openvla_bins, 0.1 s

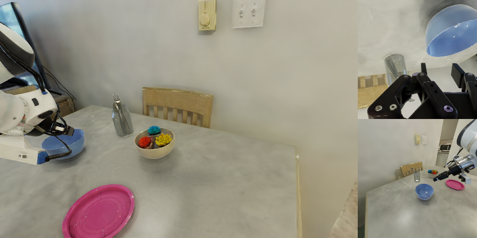R -390 40 604, -3 24 97, -97 -22 3, 44. Camera 428, -7 -89 -45

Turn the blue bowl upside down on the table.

128 129 132 134 127 125 115
